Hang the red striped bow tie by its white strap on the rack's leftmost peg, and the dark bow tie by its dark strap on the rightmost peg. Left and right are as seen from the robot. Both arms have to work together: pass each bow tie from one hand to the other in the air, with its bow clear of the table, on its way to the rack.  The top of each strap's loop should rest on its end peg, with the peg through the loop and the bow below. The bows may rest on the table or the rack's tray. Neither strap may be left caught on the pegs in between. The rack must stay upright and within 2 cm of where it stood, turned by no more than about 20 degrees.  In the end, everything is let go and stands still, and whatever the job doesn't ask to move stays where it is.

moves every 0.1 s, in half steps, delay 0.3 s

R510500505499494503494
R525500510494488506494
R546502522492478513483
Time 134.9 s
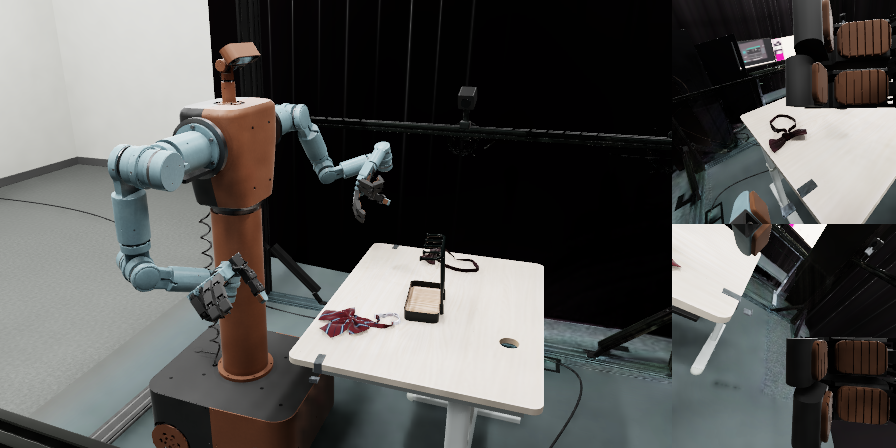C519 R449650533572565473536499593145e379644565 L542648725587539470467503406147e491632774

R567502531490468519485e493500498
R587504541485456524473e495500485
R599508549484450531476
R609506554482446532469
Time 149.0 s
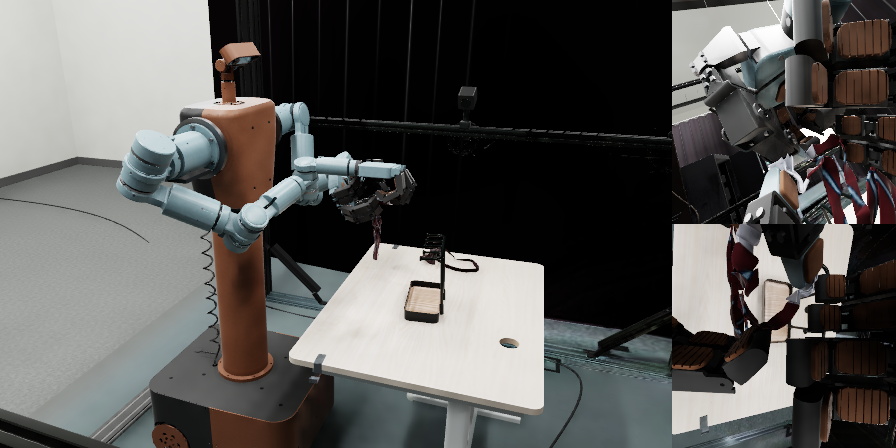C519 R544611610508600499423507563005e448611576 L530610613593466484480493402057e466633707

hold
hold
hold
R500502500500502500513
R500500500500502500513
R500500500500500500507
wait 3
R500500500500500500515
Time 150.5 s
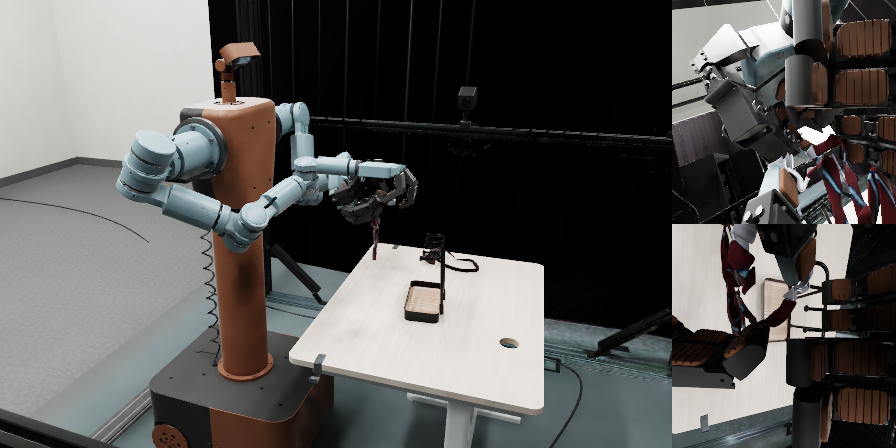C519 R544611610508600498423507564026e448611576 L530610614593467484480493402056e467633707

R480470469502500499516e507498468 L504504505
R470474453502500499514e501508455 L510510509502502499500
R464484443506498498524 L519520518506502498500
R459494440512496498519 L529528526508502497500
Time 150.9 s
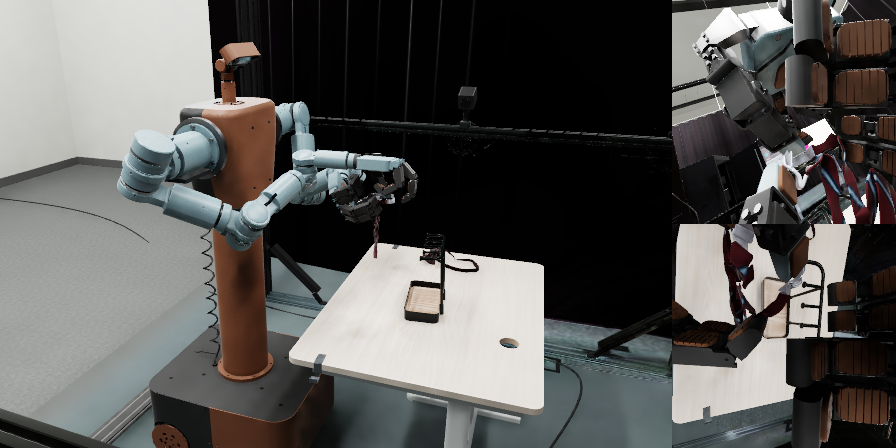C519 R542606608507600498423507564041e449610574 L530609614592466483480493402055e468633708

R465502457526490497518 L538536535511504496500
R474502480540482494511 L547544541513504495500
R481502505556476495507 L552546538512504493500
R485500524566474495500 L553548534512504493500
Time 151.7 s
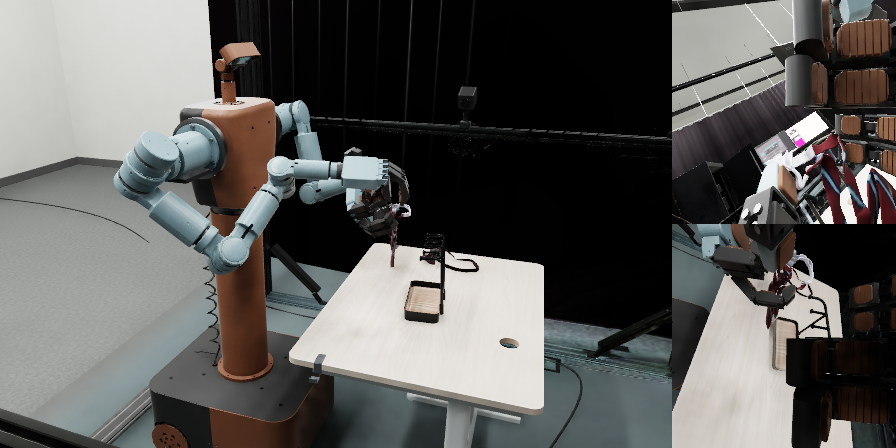C519 R530601600508586550411484543077e437626556 L544624625588462473474507404055e480636718

R461464510574474511500 L524516506
R458462502572474516500 L514506503
R459460493571474519500 L508502504
R460458483571476521500 L505500502
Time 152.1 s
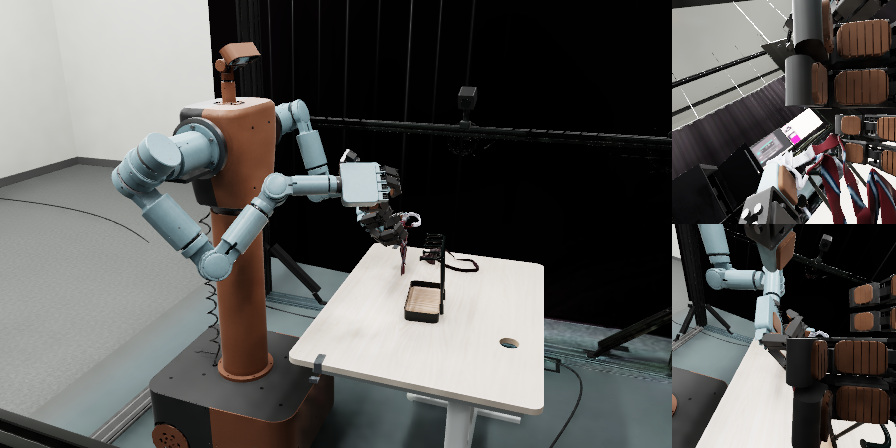C519 R523595606491546588407465508077e427633555 L551631626587462468471513405055e485634720

R461460476569478526500 L505500502
R464462471568478529500e477508478 L505500502
R470466464565478534500e480506475 L506500504
R477472459563478539500 L503500503
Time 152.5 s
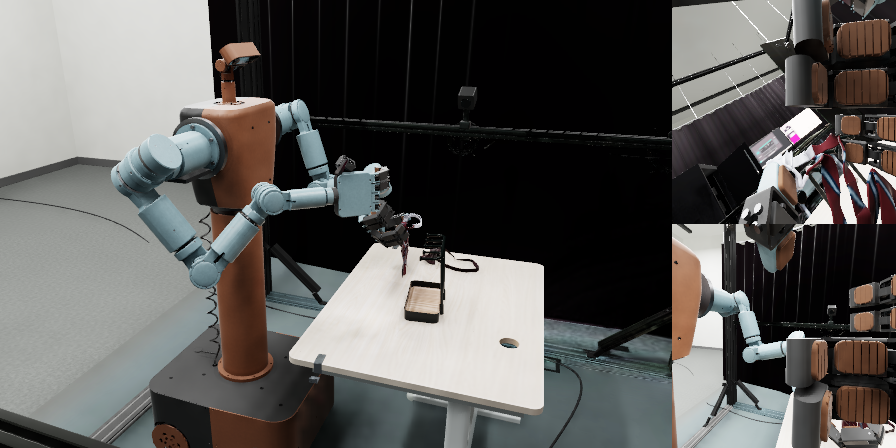C519 R514586604470490595415457468077e421637553 L551632627587462468471514405054e486634720

R482476456564478541500
R486482454563480543500
R492494454558480549500
R497502456556480550500
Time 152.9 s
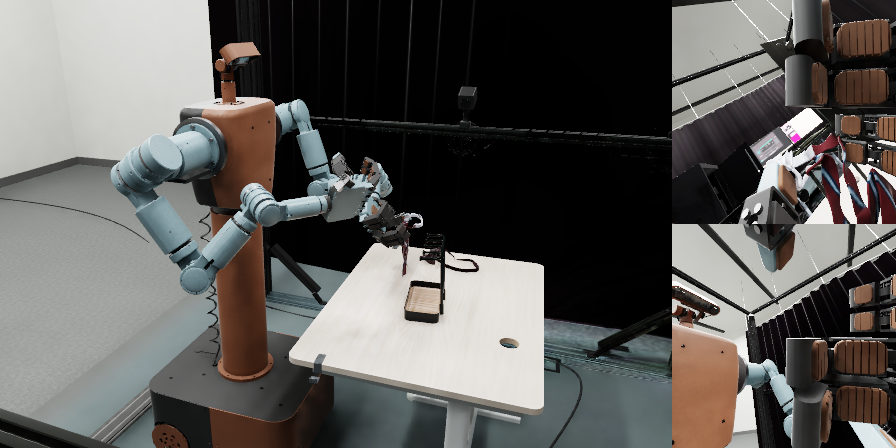C519 R508579596466437570435462434077e417638549 L552632627587462469472514405054e486634720

R503512461551482554500
R504522464551482558500
R504532471547484559500
R505542479541484562500
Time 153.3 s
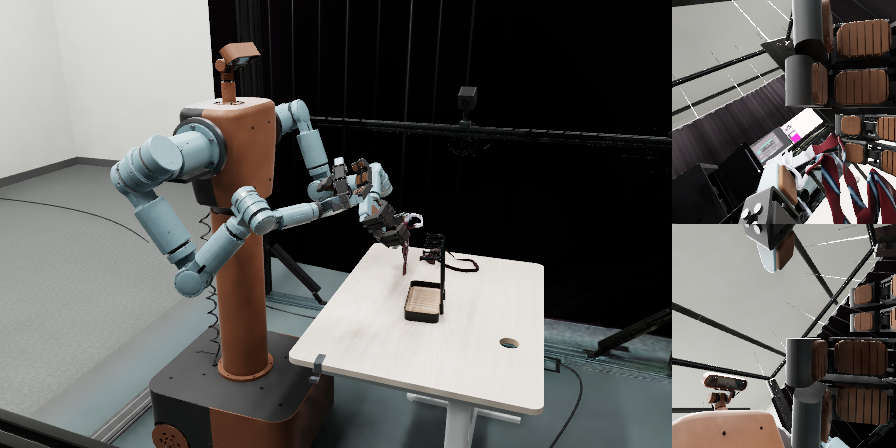C519 R507578587490405529460477411077e414639549 L552632627587462469472514405054e486634720

R502552487538484563500
R497560492535484566500e501500497
R491566499531486568500e501500497
R485568505528486566500
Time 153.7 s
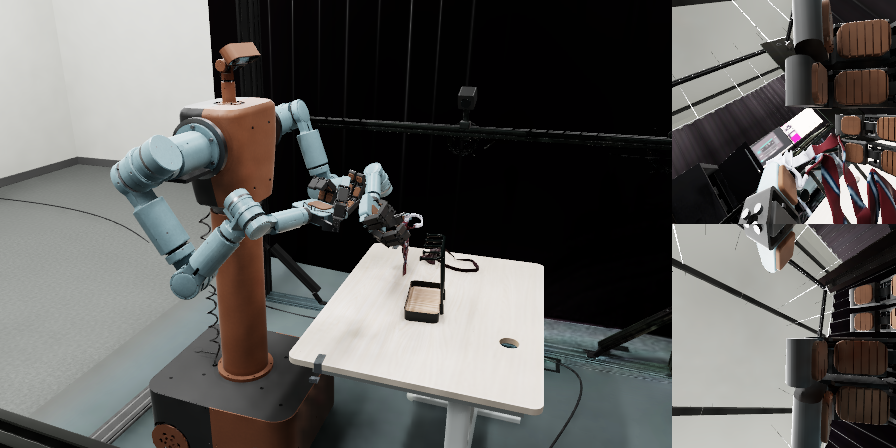C519 R509586581536407496479496402077e413640547 L552632627587462469472514405054e486634720

R482568509522488560500
R482562509515490554500
R486546507511492541500
R489530506508494527500
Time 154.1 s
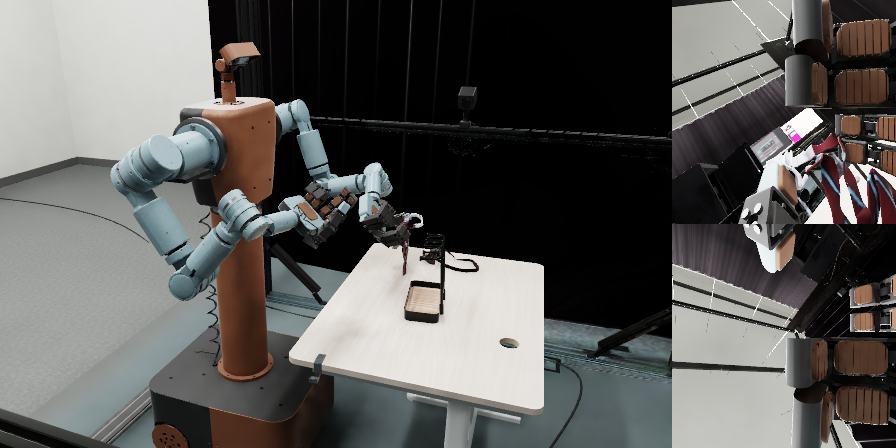C519 R507599582574435484488510401078e412640545 L552632627587462469472514405054e486634720

R495514504505498513500
R498504501
hold
hold
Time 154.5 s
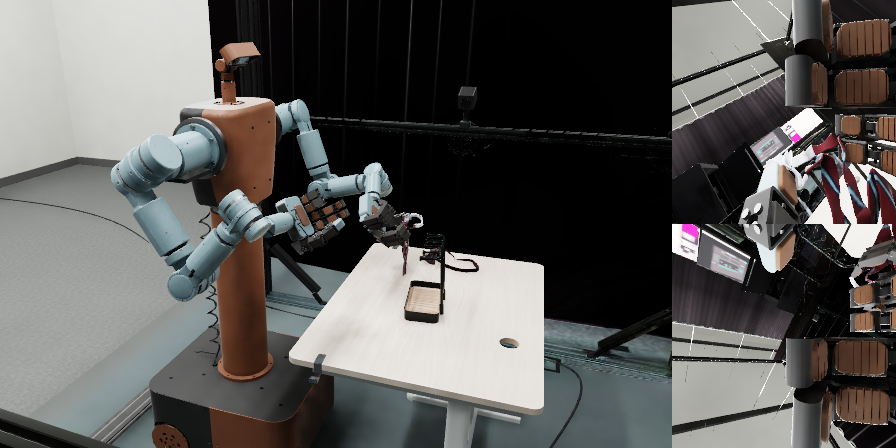C519 R504610583592464484489515402078e413639542 L552632627587462469472514405054e486634720

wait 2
L506502498501498502500
L511506496500498506500
L520512491498498513500
L528516488498496518500
L526520490499496515500
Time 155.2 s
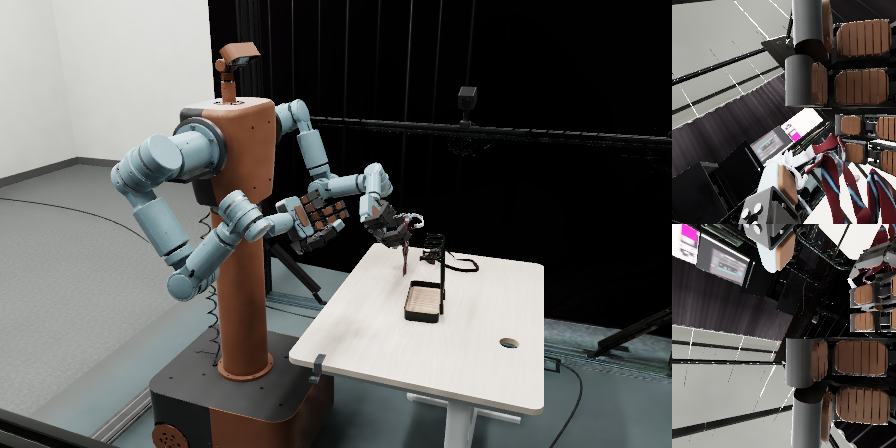C519 R503610583593466484489516402078e413639542 L553632627588464469472514405054e487633720

L524522491498498513500
L516526496498498507500
L508528499497500499500
L503528501
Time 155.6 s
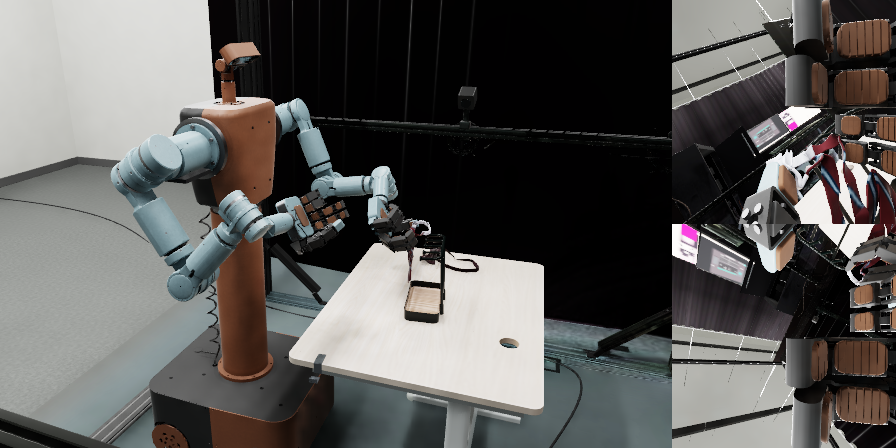C519 R503610583593465484489516402078e413639542 L559637626592473471473510404054e490631717

L501522502500500500500
L499512503
L499504503
L500502500
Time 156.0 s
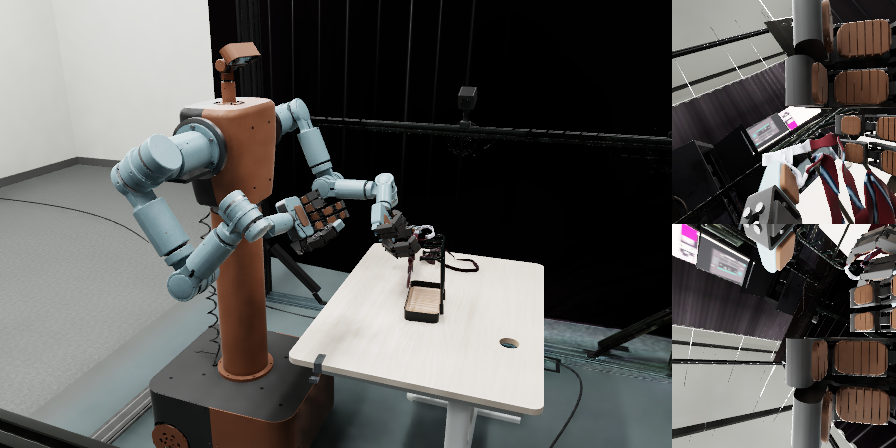C519 R503610583593466484489516402078e413639542 L561641625592473472473509404052e490630717

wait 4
L502502499498502494500
L503504501497504491500
L505510502495508485500
L509514501494510479500
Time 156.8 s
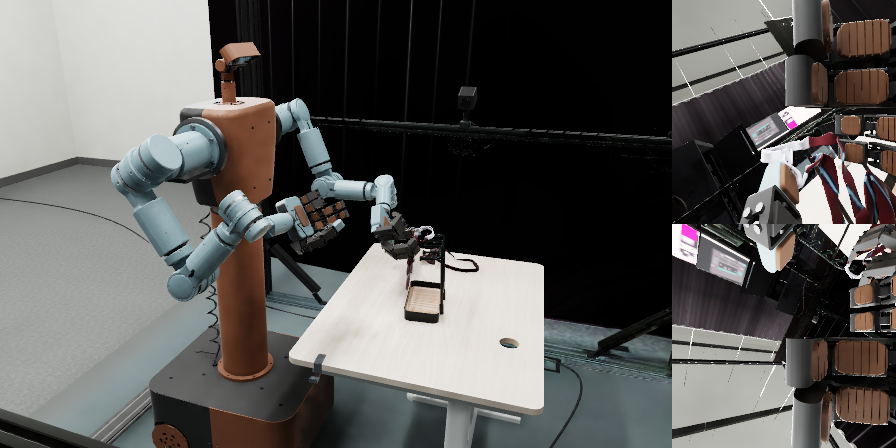C519 R503610583593466484489516402078e413639542 L560642625592472472473509404052e490631717

L513520502496508484500
L515522501497504491500
L521522499497502492500
L524524496498500494500
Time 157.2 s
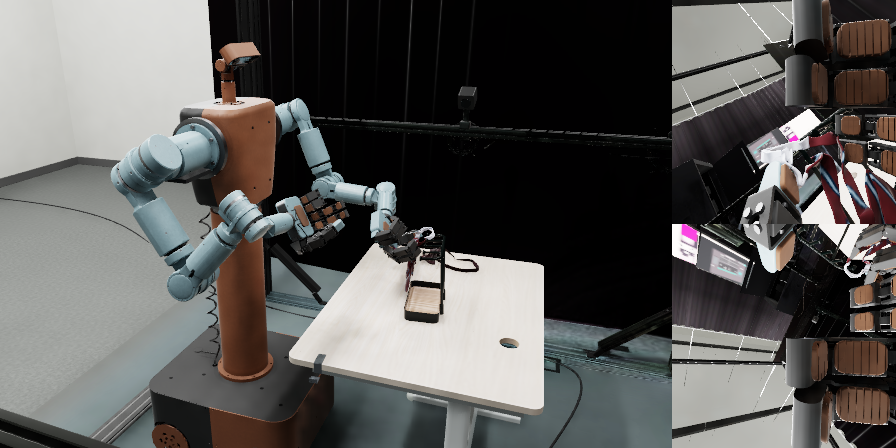C519 R503610583593466484489516402078e413639542 L561644625585459467468508406052e490631718

L524518496
L524516496499500498500
L520512497
L516508496
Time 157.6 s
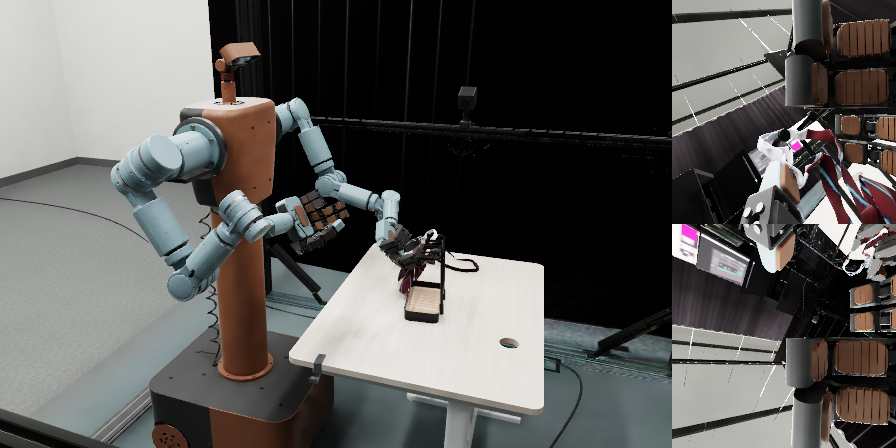C519 R503610583593466484489516402078e413639542 L566649625582454467467509406052e494628717

L508504497
L504500499
hold
hold
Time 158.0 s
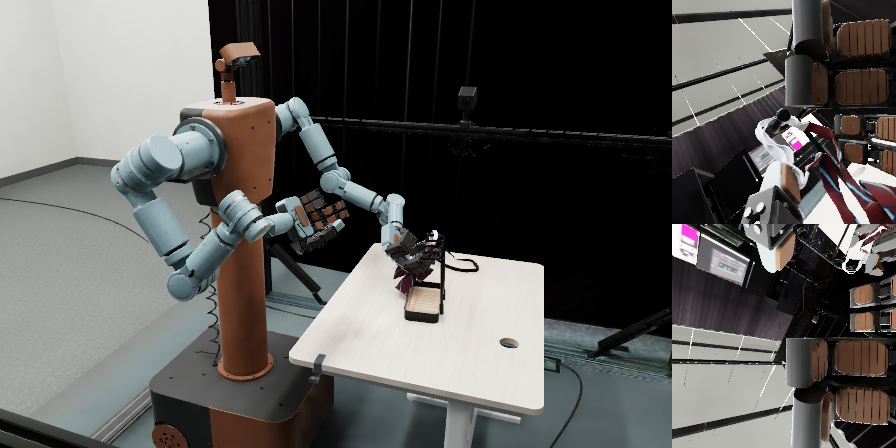C519 R503610583593466484489516402078e413639542 L570652624582453467467509406051e497625716

hold
hold
L500500500498500501540
L500500500500500500540
L500500500500500500539
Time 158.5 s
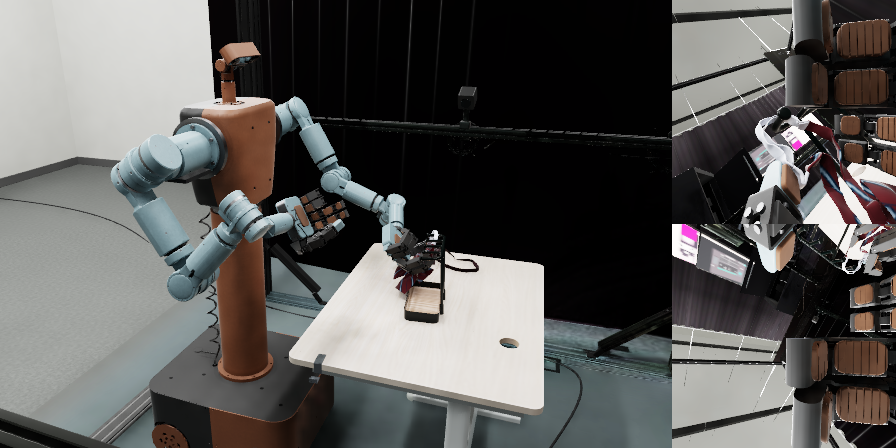C519 R503610583593466484489516402078e413639542 L570652624582453467467509406051e498624716

L500500500499500498524
L500502500500500500510
hold
hold
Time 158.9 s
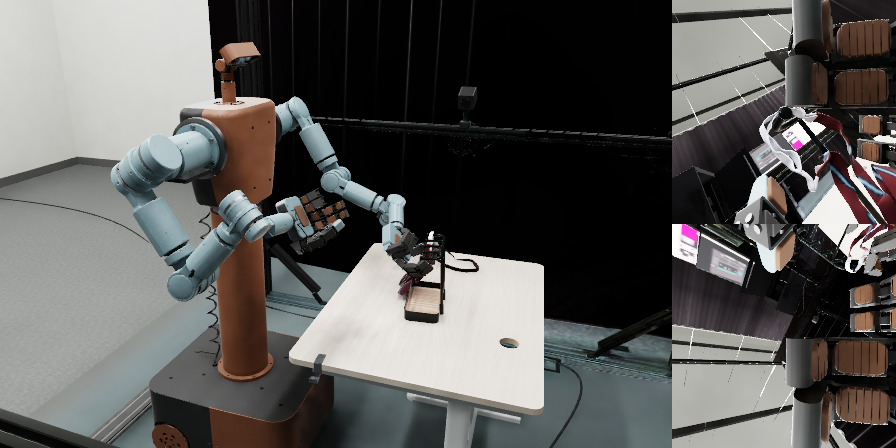C519 R503610583593466484489516402078e413639542 L570652624582453467468509406097e498624716

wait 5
L492498503
L487498505
L474502510
L464500513
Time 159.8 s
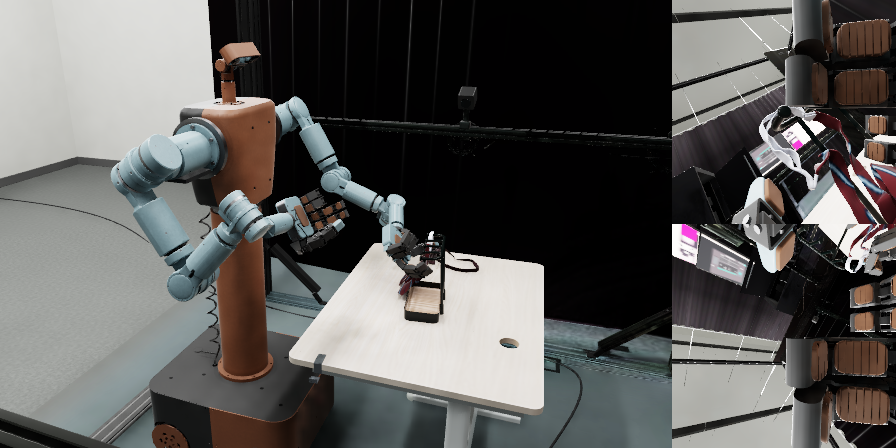C519 R503610583593466484489516402078e413639542 L570652625582453468468509406102e497625716

L458496526500504506500
L456490537501504515500
L470482558503506525500
L482476574504510535500
